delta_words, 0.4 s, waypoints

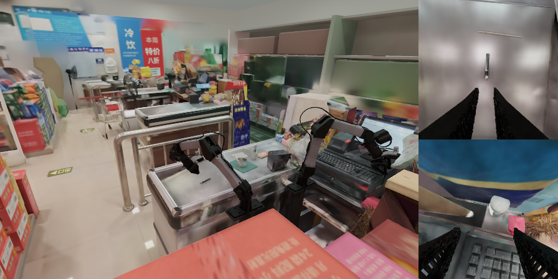R 1006 625 1084, 46 77 -45, -74 5 -67, 90. L -85 762 1299, 50 81 30, 54 -2 -84, 28. Camera 836, 0 37 93, 100 0 0

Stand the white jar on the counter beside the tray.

R right 26 down 71 near 80 tipaway 1 cw 10 tipright 3 open 1 L tipaway 0 open 1
